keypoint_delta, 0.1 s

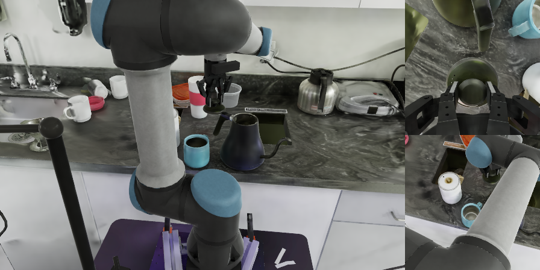R 42 487 987, 0 100 -1, -88 -1 -48, 35. Camera 635, 0 54 84, 100 0 0

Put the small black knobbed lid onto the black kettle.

R506474493470500484532501518
